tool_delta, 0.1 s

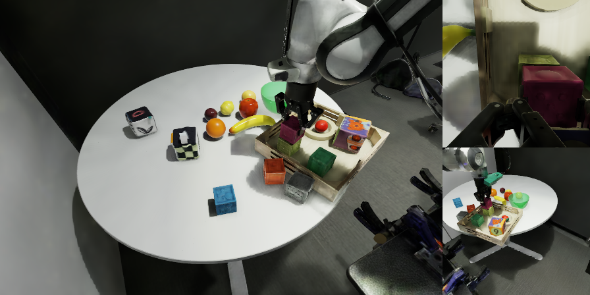R 179 455 512, 0 100 -1, 66 -1 -75, 48. Camera 554, -6 71 70, 100 8 0

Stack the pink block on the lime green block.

R500494501500500499460
